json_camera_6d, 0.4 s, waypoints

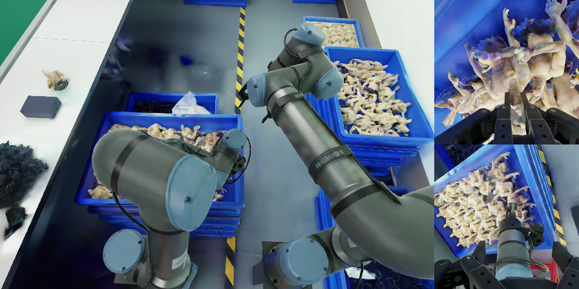R 115 -102 880, -40 57 72, 84 54 4, 87. L -21 70 1113, -26 28 92, -62 69 -38, 15. Camera 1600, 0 -50 -87
{"right": {"position": [0.115, -0.102, 0.880], "rotation": [0.368, -0.623, 0.691, 0.840, 0.541, 0.040], "gripper": 0.087}, "left": {"position": [-0.021, 0.070, 1.113], "rotation": [0.742, 0.670, 0.003, -0.619, 0.687, -0.380], "gripper": 0.015}}

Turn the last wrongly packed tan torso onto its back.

{"right": {"position": [0.114, -0.102, 0.880], "rotation": [0.362, -0.623, 0.694, 0.840, 0.540, 0.046], "gripper": 0.087}, "left": {"position": [-0.021, 0.072, 1.115], "rotation": [0.742, 0.670, 0.000, -0.618, 0.686, -0.384], "gripper": 0.000}}
